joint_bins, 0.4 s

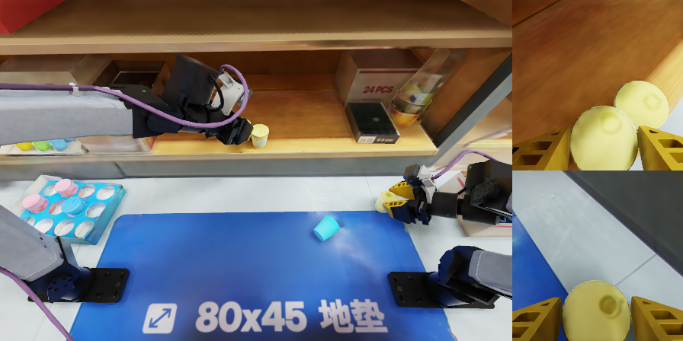R joints -26 68 18 -25 -54 -72, 210 -353 53, 49 66 -57, 81 -59 1, 47. L joints -47 97 73 -13 -3 -2, 339 45 192, 58 -55 -61, -69 -72 0, 46. Camera -82 -3 555, 60 2 -80, 1 -100 -1

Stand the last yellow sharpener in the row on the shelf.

128 128 128 128 128 128 8 128 128 128 128 129 128 0
